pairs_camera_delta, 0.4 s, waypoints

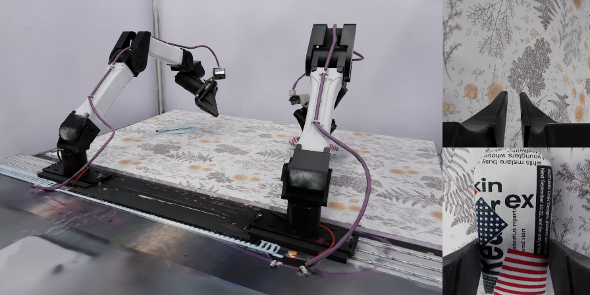R 289 -14 1083, -38 73 56, 70 -17 69, 61. L -18 -128 1217, 81 56 -19, 0 -31 -95, 12. Camera 383, 0 -94 -33

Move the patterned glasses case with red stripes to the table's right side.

R: position x=+70 y=-17 z=-12 rotation rx=+2.3 ry=+10.2 rz=+1.9 grip=-41 | L: position x=+0 y=+0 z=+0 rotation rx=-0.1 ry=-0.1 rz=+0.1 grip=-1
